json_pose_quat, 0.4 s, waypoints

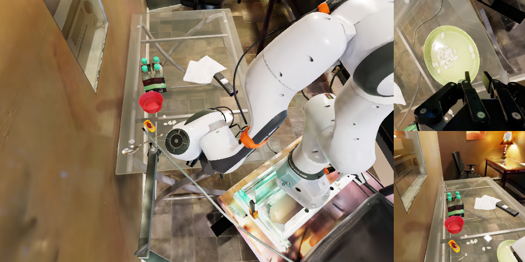R 274 294 101, 21 -36 -91, -46 78 -42, 28. Camera -49 527 898, 44 -29 -85, -56 -83 0
{"arm": {"position": [0.274, 0.294, 0.101], "rotation": [0.055, -0.256, 0.943, -0.206], "gripper": 0.028}}

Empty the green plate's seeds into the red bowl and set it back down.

{"arm": {"position": [0.275, 0.298, 0.069], "rotation": [0.056, -0.242, 0.944, -0.219], "gripper": 0.029}}
